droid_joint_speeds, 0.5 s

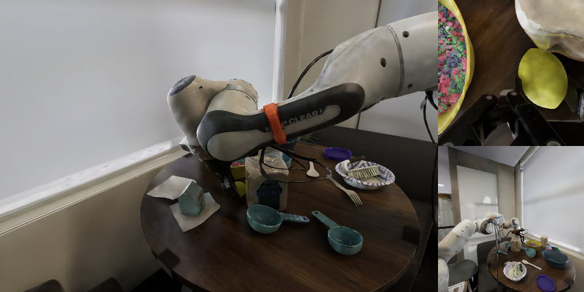R joints 25 42 2 -63 -22 94 -20, 672 233 27, 0 -39 -92, -78 57 -25, 47. Camera 293 622 393, 68 -62 -38, -70 -71 -8

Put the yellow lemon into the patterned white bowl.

[0.04, -0.01, 0.02, 0.24, -0.01, -0.19, -0.03, 0.92]
